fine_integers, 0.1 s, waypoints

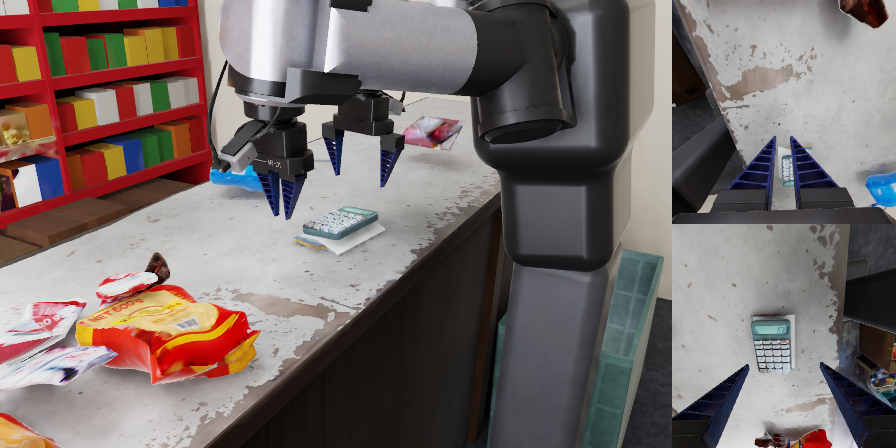R 317 1 120, -1 0 -100, -99 14 1, 102. L 331 224 119, 0 0 -100, 100 -10 0, 22. Camera -203 936 470, 48 -79 -39, -85 -52 1
31672,87,11953,20545,-23702,-59,10247,33129,22449,11856,23255,21078,1,2231

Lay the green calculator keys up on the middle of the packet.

31428,-3,12633,20794,-23549,-49,10340,33139,22468,11945,23326,21093,62,2226
